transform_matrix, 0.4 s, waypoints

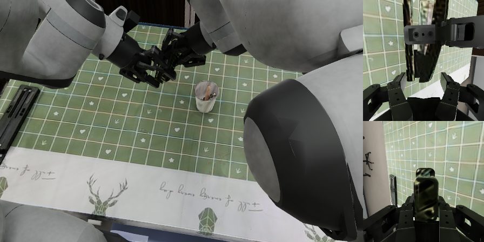R 507 139 179, -6 70 -71, 4 -71 -70, 28. L 438 136 185, 3 -71 -71, 3 -71 71, 56. Camera 6 -5 812, 45 10 -89, 20 -98 0
right matrix: 0.997 0.035 -0.064 0.507 0.070 -0.710 0.701 0.139 -0.021 -0.703 -0.711 0.179; gripper: 0.028
left matrix: 0.999 0.027 0.028 0.438 0.039 -0.705 -0.708 0.136 0.000 0.708 -0.706 0.185; gripper: 0.056

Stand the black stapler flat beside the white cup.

right matrix: 0.997 0.036 -0.069 0.504 0.074 -0.709 0.701 0.139 -0.023 -0.704 -0.710 0.180; gripper: 0.000
left matrix: 0.999 0.031 0.031 0.413 0.044 -0.723 -0.690 0.182 0.001 0.690 -0.723 0.221
